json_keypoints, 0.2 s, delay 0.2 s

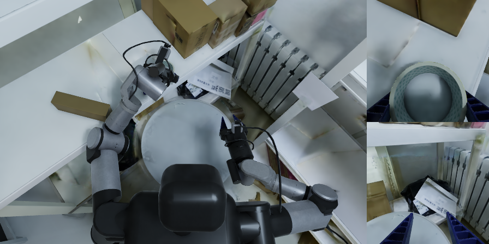R 442 -210 388, 95 18 -24, 18 -98 0, 50. L 618 80 517, 67 -15 -73, -35 -93 -13, 87. Camera 48 -12 1430, 34 1 -94, 0 -100 -1
{"right": {"points": [327.9, -231.2, 416.8, 436.0, -175.5, 387.6, 448.8, -244.3, 388.0]}, "left": {"points": [537.8, 97.9, 603.9, 599.9, 30.3, 510.1, 636.7, 129.4, 523.5]}}

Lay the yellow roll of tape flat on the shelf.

{"right": {"points": [328.0, -231.3, 416.8, 436.1, -175.8, 387.6, 448.9, -244.5, 387.9]}, "left": {"points": [538.1, 97.9, 603.8, 597.7, 22.6, 509.1, 640.0, 137.2, 524.7]}}
